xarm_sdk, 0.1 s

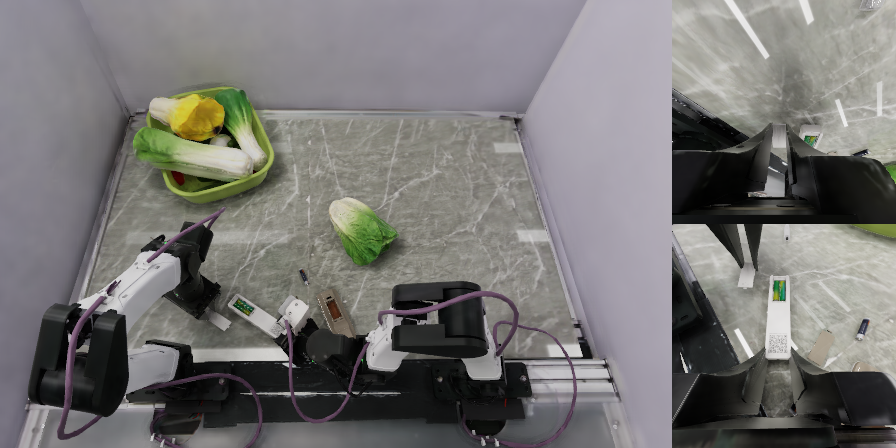R 104 107 18, 51 79 -34, 84 -55 0, 35. L 148 273 35, 5 14 -99, 84 -55 -3, 22. Camera -191 19 969, 51 -3 -86, -1 -100 3
right.set_servo_cartesian([104.2, 107.4, 18.3, -179.5, -69.9, 56.2])
right.set_gripper_position(341)
left.set_servo_cartesian([147.8, 272.5, 34.6, -178.1, -8.1, 56.6])
left.set_gripper_position(217)

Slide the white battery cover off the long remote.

right.set_servo_cartesian([104.2, 107.1, 18.3, -179.1, -69.9, 55.8])
right.set_gripper_position(224)
left.set_servo_cartesian([144.1, 278.3, 27.8, -179.1, -9.4, 55.8])
left.set_gripper_position(110)
